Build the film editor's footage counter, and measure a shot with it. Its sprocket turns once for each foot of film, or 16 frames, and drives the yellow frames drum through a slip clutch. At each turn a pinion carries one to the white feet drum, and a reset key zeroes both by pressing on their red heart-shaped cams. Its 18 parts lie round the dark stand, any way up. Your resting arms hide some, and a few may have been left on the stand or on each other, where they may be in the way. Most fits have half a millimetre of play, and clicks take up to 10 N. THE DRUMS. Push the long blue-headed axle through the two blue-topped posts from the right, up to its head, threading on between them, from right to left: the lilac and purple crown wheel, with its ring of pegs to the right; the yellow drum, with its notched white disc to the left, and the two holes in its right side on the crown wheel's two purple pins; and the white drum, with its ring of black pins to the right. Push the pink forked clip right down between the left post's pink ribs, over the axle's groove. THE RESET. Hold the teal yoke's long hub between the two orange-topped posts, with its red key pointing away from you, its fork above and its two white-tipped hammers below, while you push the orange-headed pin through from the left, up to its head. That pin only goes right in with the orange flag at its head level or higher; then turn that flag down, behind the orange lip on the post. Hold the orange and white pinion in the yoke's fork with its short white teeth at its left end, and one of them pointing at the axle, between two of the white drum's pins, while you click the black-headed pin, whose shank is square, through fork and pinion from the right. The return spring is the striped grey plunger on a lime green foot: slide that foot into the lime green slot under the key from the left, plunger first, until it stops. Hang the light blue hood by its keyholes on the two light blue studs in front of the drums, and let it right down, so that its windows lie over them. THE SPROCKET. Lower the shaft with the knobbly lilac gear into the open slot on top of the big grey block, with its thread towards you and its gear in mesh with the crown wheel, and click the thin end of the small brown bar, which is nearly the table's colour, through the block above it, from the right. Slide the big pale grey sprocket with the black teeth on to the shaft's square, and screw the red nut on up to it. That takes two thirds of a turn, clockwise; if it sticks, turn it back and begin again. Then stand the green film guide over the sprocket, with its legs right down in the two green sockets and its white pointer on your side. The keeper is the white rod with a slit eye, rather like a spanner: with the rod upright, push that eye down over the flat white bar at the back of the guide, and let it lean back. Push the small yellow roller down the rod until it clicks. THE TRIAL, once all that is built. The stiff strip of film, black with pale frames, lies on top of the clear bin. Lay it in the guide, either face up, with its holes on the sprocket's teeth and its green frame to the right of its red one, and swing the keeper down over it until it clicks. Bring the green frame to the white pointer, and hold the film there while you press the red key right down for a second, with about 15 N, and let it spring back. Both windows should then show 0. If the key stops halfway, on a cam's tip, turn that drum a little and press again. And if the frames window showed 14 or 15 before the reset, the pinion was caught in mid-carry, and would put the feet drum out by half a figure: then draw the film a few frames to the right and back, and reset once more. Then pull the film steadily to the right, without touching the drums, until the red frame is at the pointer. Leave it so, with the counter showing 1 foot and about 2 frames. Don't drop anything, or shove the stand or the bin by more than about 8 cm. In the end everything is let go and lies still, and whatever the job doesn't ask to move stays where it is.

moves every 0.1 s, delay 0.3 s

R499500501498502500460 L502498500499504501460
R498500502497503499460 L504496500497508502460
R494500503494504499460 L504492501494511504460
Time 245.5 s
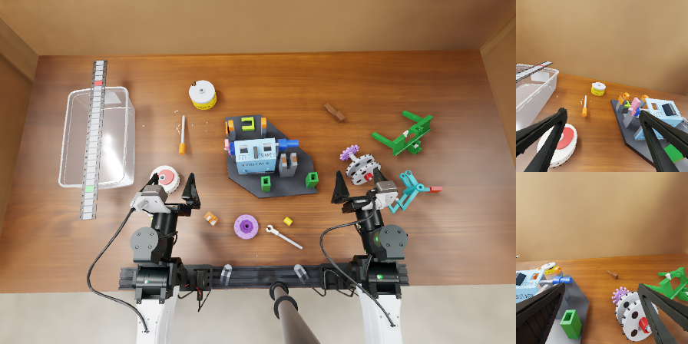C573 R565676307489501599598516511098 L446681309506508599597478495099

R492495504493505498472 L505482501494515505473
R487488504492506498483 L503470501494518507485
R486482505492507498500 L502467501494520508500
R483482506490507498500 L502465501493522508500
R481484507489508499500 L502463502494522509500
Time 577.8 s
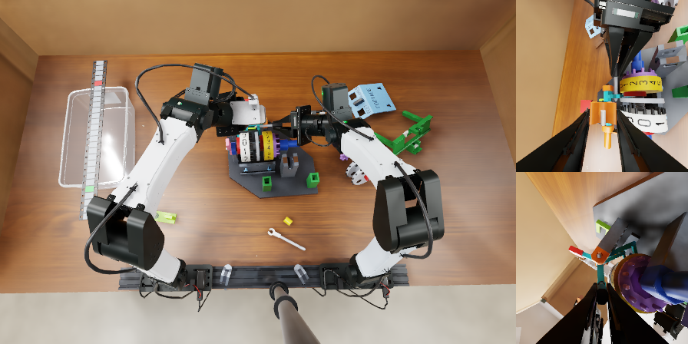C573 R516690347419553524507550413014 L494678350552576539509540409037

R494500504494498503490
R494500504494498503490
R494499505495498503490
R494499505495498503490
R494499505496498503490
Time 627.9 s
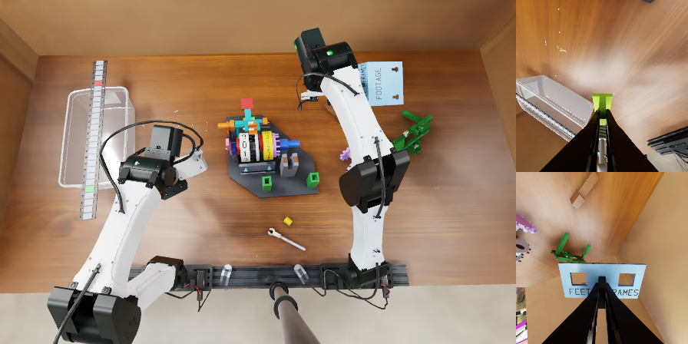C573 R561664364566564539495451587010 L439688313477593530549537421010

R481437473531507512491 L506470526514479483491
R482439469529506515491 L506469527514479483491
R482442469528506517491 L506469527514479482491
R481448467525505520491 L506469527514479482491
R479454466523503522491 L505469527513479481491
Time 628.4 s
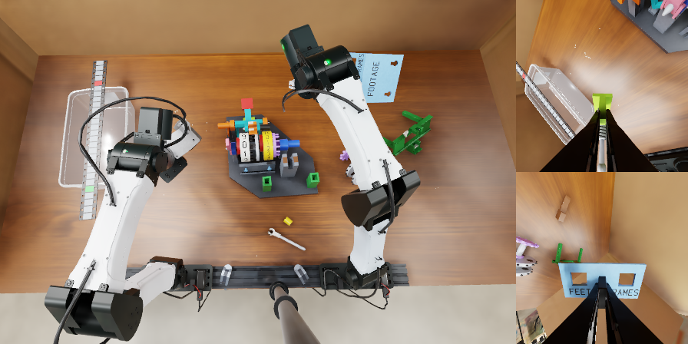C573 R551647358560559554509428569010 L440679322483591539572538443010

R476461465520502525491 L505469527512479481491
R474465465517501526491 L505470527512480481491
R472470465514500528491 L506471526512480480491
R471476464510499529491 L506472525511480479491
R470482463506498529491 L506472526510480479491
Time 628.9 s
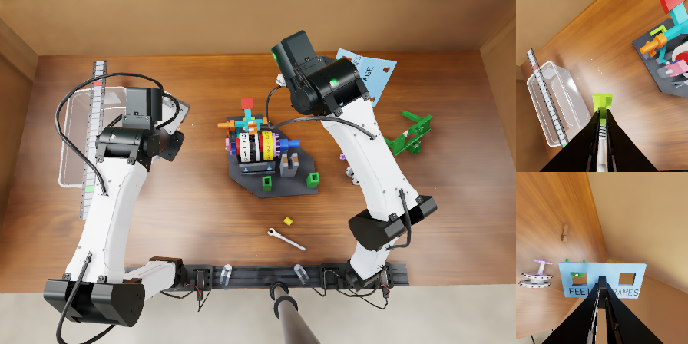C573 R542636348545561565530421553010 L441669331489587548590529469010

R469485462503497529491 L506473526510480479491
R468490461500497528491 L506476526509480478491
R467494460497497528491 L506478525508480478491
R478492469498498521491 L505483518506486483491
R479493468496499520491 L505485517505486483491
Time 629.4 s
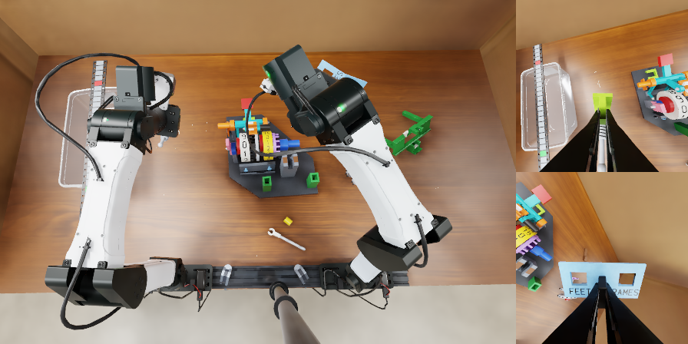C573 R530634338523569568550431553010 L443663340494584554599512492010

R477495466495499521491 L505485519505485482491
R481493469497499518491 L505486516505488485491
R477493470496500520491 L506489516504487483491
R472492472496501523491 L507489519503486481491
R463493475496502527491 L508490523502483479491
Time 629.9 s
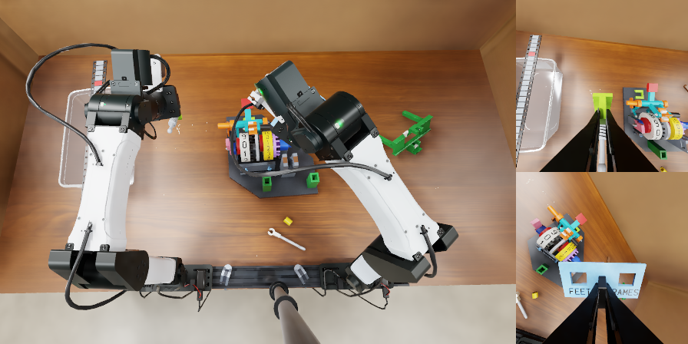C573 R519639328502581559562453562010 L445660347499582557599492514010

R458491479497503529491 L509494522501482478491
R472488483498503522491 L507495514500487483491
R474492483497506521491 L508498512499487483491
R472495485496509522491 L509498514498486481491
R472505486495515522491 L511503516496484479491
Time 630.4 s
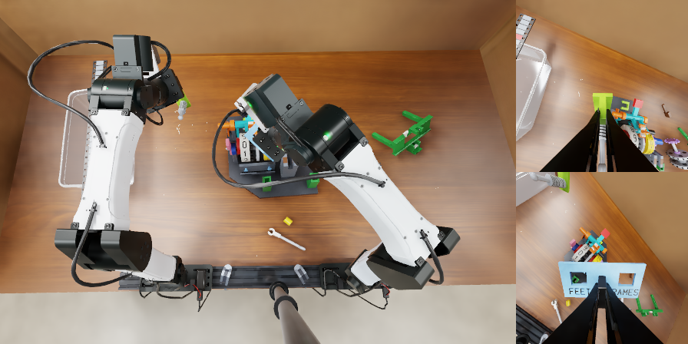C573 R506643323481583552572476565010 L448660355505582557591473532010

R476512487493519520491 L512508517495484478491
R487517490494523515491 L514512515493483478491
R495517493495526512491 L515513513492483479491
R503518496497528509491 L515514512491483479491
R507518500500530506491 L516515511491483480491
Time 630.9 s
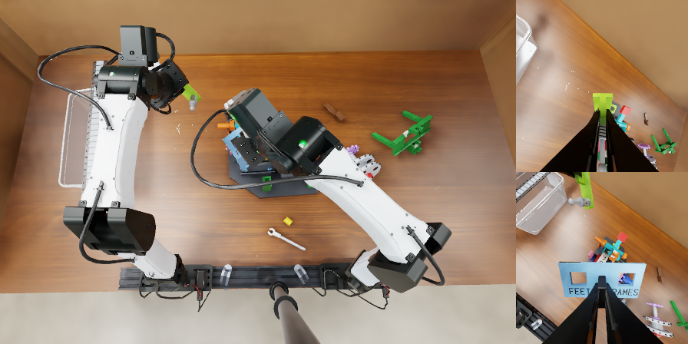C573 R497651322473583549583494555010 L451665359511584553578460549010

R511518502503530504491 L517517509490483480491
R512517503505529502491 L517518507489483481491
R510508502505521501491 L514510504492488486491
R507505503506517502491 L514509503492489487491
R504505504507514502491 L515507503493490488491
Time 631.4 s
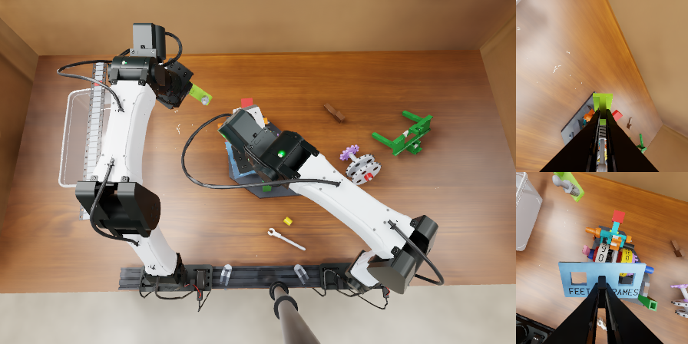C573 R498666321485586549596502526010 L455674363518589543555455570010

R505508502506512500491 L515509504493490488491
R503502501505508500491 L514506502495493491491
R501500501505506500491 L514504501495495492491
R499499501505504501491 L514502501496496493491
R499500501505503500491 L514502502496496493491
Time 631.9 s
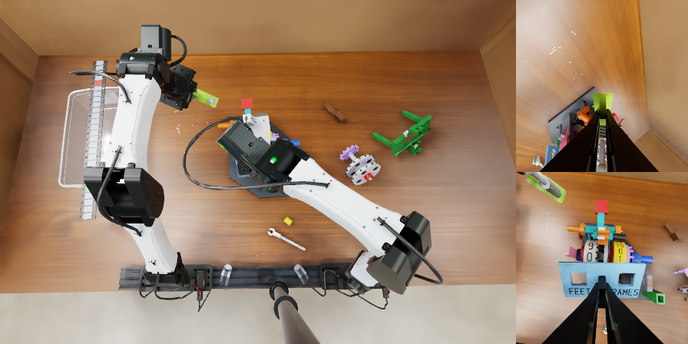C573 R501674322495586551600501508010 L459682364523591534537459584010

R499500501505502500491 L514504501496496493491
R499500501505502500491 L514504501496496494491
R500500501505502500491 L514503500497496494491
R500498501505502500491 L513502500497497494491
R500495501505502500491 L512500500498498495491
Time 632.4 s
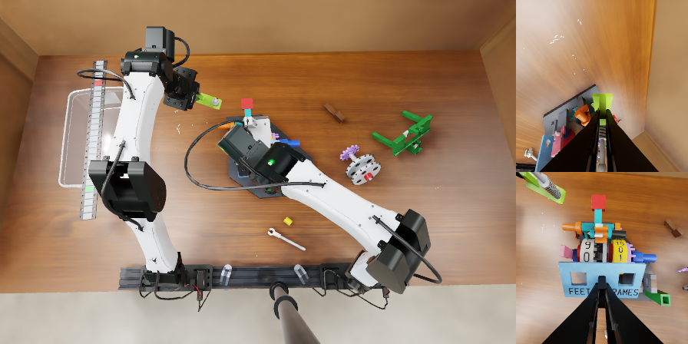C573 R501677322495585552600502506010 L460684363526592530529463588010

R499492501505502500491 L510500501499500496491
R499491501505502500491 L510498500500500496491
R499490502505502500491 L510497500500501497491
R499490501505502500491 L509496500500501497491
R499490501505502500491 L509496500500501497491
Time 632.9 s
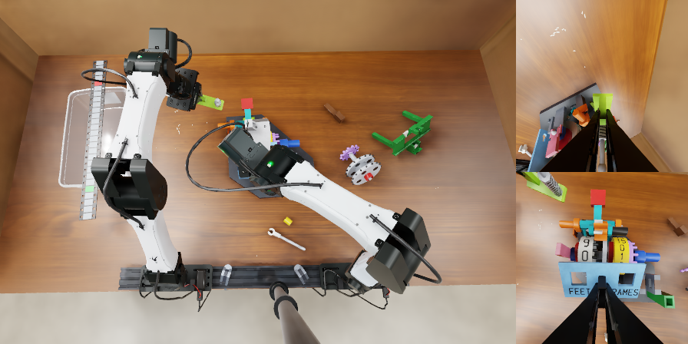C573 R501679322495586552600502506010 L461686363527592528525465590010

R499491501505501501491 L508497501
R499492501504501501491 L505498501
R500493501 L503499500
R501494500
R501495499
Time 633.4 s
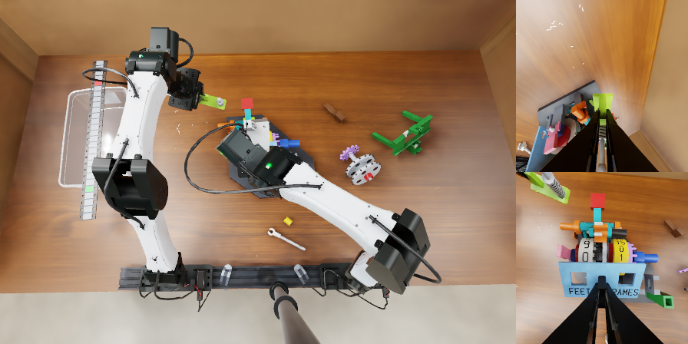C573 R501678323496584555600501505010 L464685363529591528525464590010

R500495499
R500495499
R500495499
R500496499
R500498499
hold
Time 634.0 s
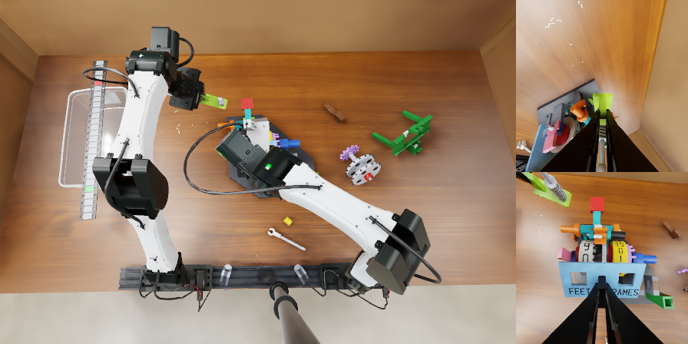C573 R501678323497583556600501505010 L464685363530591528524464590010

hold
hold
R502511500499500499491 L504510499495495497491
R504521500498500498491 L508521498489491494491
R504519500 L512529496484487492491
R503513500 L513532495482485491491
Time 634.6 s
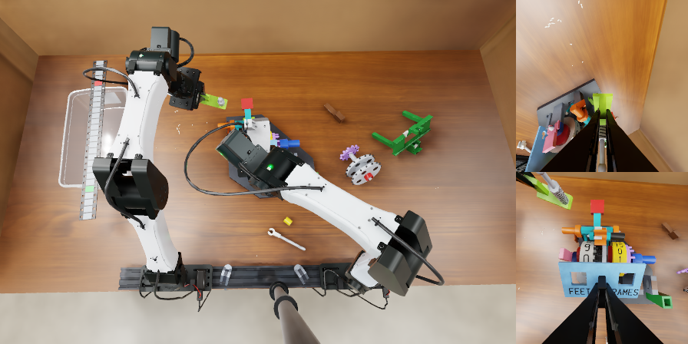C573 R501677322496583556600501505010 L464685363530591528524465591010

R501507502 L514529494482484491491
R501506502 L514525494483483491491
R501506501 L513523495485484492491
R501506501 L512522496487486493491
R501506501 L508522498491490495491
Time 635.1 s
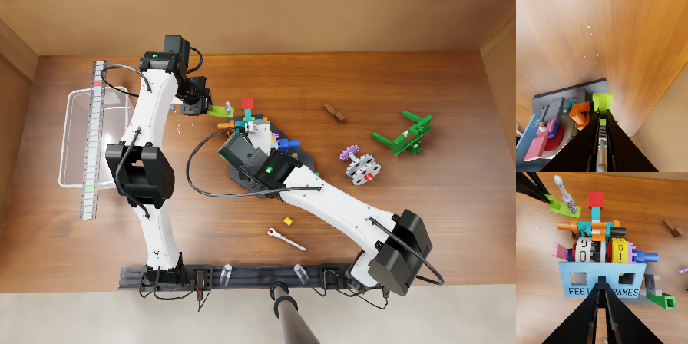C573 R502680322497583555600500505010 L469696361534593512507484598010

R500505501 L506520500494493496491
R500504500 L504519499496496497491
R500504501 L503518496496497498491
R500504501 L502519493495499499491
R500504501 L501520491495499499491
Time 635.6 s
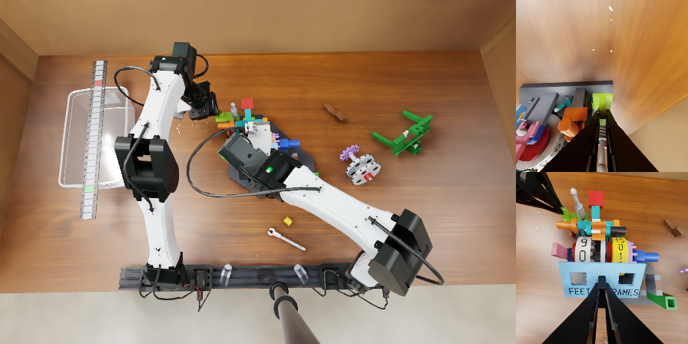C573 R502681322497583555600500505010 L472703362538592507493495600010

R501504501 L501520492495500499491
R501503501 L500520491495500500491
R501503501 L500518491496500500491
L501518491496500500491
L500515491496500500491
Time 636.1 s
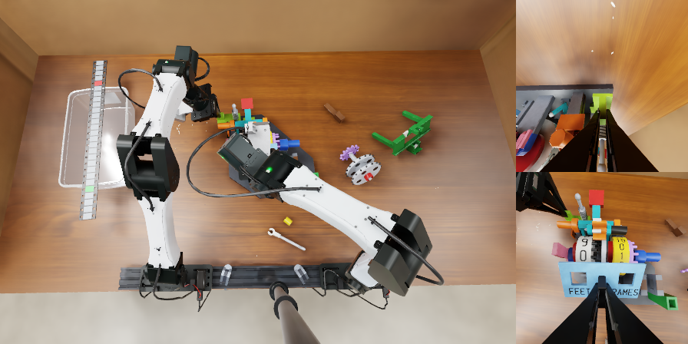C573 R502681322497584555600500505010 L473707362539592506492497600010

L500512493497500500491
L500511493497500500491
L500511493497500500491
L500510492497500500491
L500510492496500500491
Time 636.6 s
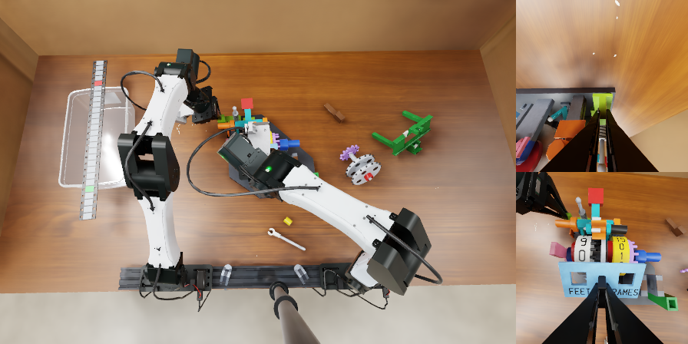C573 R502682322497584555600500505010 L473709361539592505492498600010

L500506494
L500503497
L500503498
L500503498
L500502498
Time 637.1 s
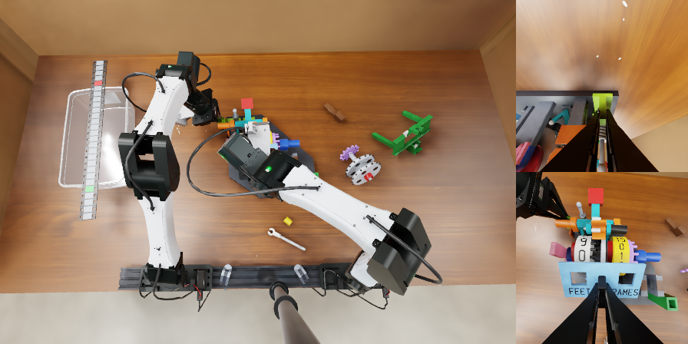C573 R502682322497584555600500505010 L473711360539592504492499600010

hold
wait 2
L501502500501500499491
L501504501
L502504500
L502501503502499499491
